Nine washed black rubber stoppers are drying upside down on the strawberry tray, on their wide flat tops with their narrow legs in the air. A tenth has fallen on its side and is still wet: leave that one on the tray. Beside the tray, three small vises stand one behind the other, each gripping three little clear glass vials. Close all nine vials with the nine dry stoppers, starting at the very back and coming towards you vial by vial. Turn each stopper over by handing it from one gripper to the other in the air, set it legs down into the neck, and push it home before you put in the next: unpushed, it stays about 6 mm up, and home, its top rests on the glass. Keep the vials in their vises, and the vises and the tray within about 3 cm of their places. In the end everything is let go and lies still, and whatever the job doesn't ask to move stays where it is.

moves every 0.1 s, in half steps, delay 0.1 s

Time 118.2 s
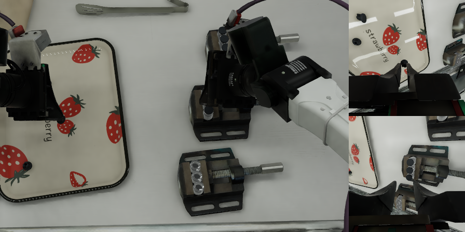C568 R521685337460581542591539513040 L447688330541585533591460490010

R452438503496500570500 L585436518492498433491
R452434503497500572500 L584434525495498432491
R451430505497500572500 L585430531499498430491
R451426507499500573500 L588430531500500432491
R450426512499500573500 L589436529499500430491
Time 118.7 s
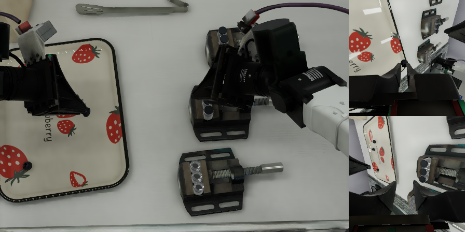C568 R516682337436566539574567506040 L460681332567568530572431496010

R451426510499500573500 L592442522496502431491
R450428509499500573500 L592448516494504429491
R450430509500498571500 L590446517496504431491
R453438509500498571500 L589442519499504430491
R455444508499498570500 L586440519500504432491
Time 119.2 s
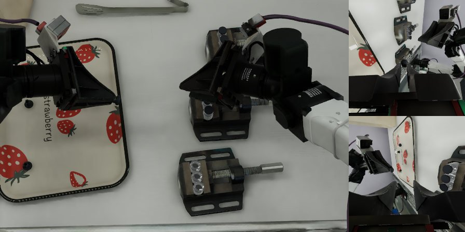C568 R509677339419541541545589500040 L474677334585543530544410502010

R468450505501498554500 L560442517505504448491
R469446504504498554500 L553442516506504447491
R470442499507496553500 L545440515509502449491
R474450495506494548500 L538452507509504456491
R479462491504494541500 L533458500507506462491
